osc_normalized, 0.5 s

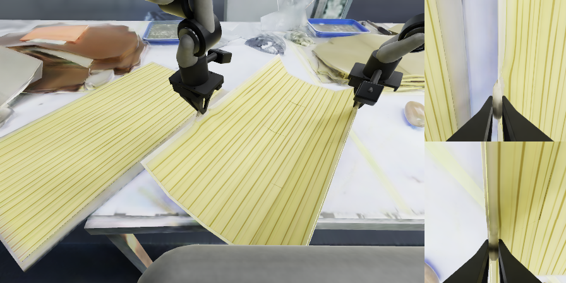R 532 -332 82, 6 -8 -99, 58 81 -2, 9. L 473 86 104, 13 -11 -99, -59 -81 1, 9. Base. Camera 65 61 413, 69 0 -72, 1 -100 1

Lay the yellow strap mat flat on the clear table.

[-0.081, -0.126, 0.078, 0.009, -0.012, 0.006, 1.00, -0.008, -0.013, -0.001, -0.002, 0.001, 0.012, 1.00, 0.000, 0.000, 0.000]
